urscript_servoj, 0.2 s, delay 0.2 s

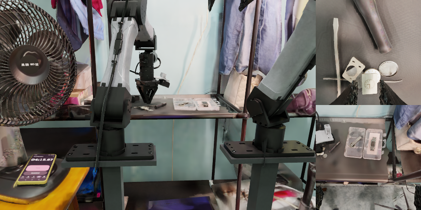R joints 26 64 101 -85 17 18, 222 -134 374, 69 2 -72, 2 -100 0, 94. L joints -12 123 95 -60 0 51, 407 107 40, 4 0 -100, -89 -46 -3, 25. Camera -471 102 251, 97 -4 -25, -4 -100 0
servoj([0.4518, 1.1256, 1.7604, -1.4858, 0.3004, 0.3208]) # right
rq_move(0) # right
servoj([-0.2038, 2.1438, 1.6610, -1.0513, -0.0035, 0.8818]) # left
rq_move(187) # left

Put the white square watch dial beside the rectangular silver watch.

servoj([-0.1821, 2.0815, 1.6139, -1.0148, 0.0013, 0.9382]) # left
